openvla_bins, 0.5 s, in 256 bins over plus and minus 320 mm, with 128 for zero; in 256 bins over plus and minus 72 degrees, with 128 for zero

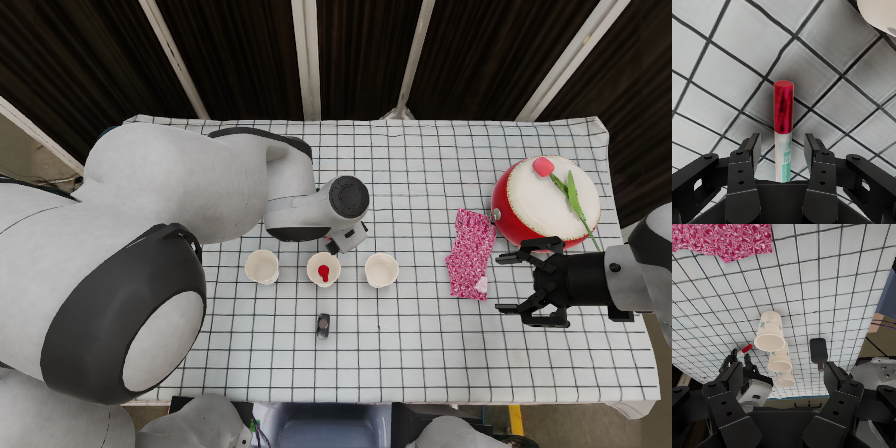R 284 101 614, -64 17 75, -17 92 -35, 72. L -42 -10 891, -19 10 98, -80 55 -22, 40. Camera 853, 1 -35 -94

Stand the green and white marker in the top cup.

128 128 128 128 128 128 217 128 128 128 128 128 128 0
